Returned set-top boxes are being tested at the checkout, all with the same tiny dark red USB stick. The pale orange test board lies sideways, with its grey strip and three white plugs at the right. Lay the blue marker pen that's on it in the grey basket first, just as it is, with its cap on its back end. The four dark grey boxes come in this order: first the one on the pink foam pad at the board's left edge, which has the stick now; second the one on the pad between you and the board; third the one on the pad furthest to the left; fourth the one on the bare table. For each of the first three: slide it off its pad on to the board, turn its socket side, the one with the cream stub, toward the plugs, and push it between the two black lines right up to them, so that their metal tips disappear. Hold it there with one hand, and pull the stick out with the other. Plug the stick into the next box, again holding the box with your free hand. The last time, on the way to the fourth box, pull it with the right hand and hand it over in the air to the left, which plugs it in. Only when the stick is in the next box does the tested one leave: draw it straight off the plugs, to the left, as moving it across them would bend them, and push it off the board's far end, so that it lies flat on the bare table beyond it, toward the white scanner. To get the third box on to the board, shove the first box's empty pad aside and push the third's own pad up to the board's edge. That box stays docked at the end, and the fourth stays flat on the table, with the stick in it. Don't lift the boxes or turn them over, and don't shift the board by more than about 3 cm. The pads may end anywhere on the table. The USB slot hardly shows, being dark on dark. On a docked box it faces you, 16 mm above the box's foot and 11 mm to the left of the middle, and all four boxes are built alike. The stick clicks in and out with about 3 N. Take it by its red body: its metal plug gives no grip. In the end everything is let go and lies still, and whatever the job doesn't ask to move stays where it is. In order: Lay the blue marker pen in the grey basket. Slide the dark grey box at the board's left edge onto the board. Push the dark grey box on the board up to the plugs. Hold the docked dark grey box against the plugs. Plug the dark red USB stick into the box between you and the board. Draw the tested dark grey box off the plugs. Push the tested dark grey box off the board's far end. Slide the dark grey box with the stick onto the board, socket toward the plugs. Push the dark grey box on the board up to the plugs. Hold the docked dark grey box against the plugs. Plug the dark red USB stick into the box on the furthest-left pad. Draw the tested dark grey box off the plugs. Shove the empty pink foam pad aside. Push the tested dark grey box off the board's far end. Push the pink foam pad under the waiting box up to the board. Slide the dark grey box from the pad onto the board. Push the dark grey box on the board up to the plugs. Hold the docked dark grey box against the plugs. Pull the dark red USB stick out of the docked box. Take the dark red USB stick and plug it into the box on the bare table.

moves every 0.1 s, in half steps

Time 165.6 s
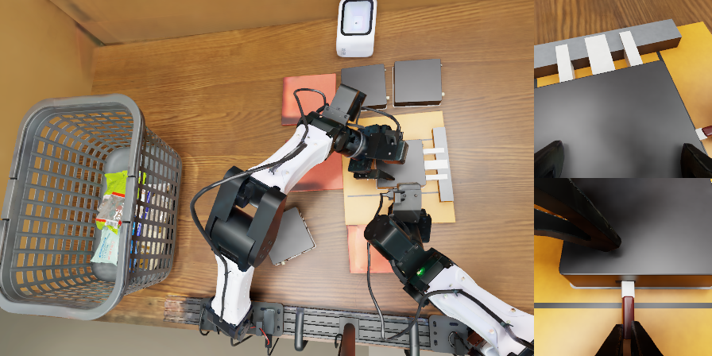C571 R527707279501571570600500499006 L528702300574564479473500404068

R499482474506500504495 L492528496497496510500
R495478474504500504495 L492528496497496510500
R497476480502500502495 L492528496497496510500
R499474488502500500495 L492528496497496510500
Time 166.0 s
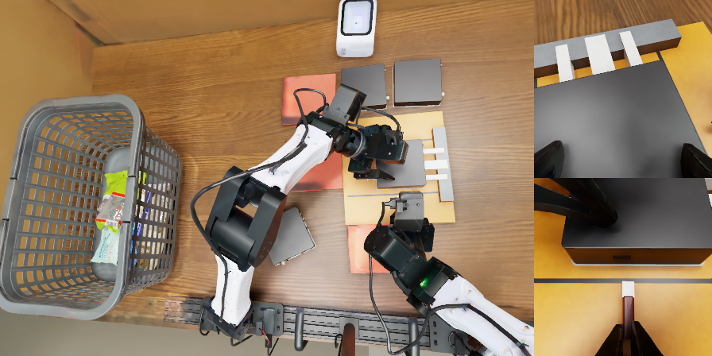C571 R528706274501572569600499499006 L528702300574564479473500404068

R496476498 L492528496497496510500
R490478503 L492528496497496510500
R488482505506500504495 L492528496497496510500
R488482505504498504495 L492528496497496510500
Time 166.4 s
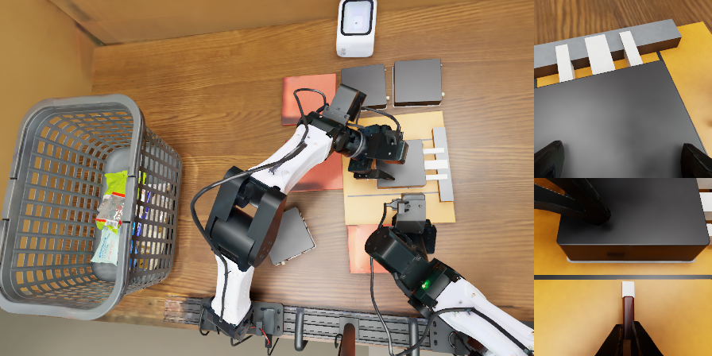C571 R529705274502572569600498499006 L528702300574564479473500404068

R488482505 L492528496497496510500
R488482505 L492528496497496510500
R488484505 L492528496497496510500
R490488505 L492528496497496510500
